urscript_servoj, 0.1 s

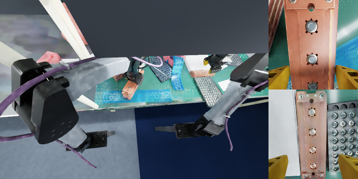R joints -27 133 120 -71 13 64, 408 -559 90, -2 -25 -97, -100 3 1, 68. L joints -42 110 88 -51 -3 -9, 324 26 112, 25 -16 -96, -54 -84 0, 62. Camera 44 71 557, 42 -8 -90, -8 -100 5
servoj([-0.4671, 2.3295, 2.0936, -1.2365, 0.2305, 1.1168]) # right
rq_move(67) # right
servoj([-0.7382, 1.9279, 1.5387, -0.8847, -0.0477, -0.1588]) # left
rq_move(85) # left

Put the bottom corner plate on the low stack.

rq_move(65) # right
servoj([-0.7367, 1.9329, 1.5028, -0.8772, -0.0454, -0.1578]) # left
rq_move(196) # left
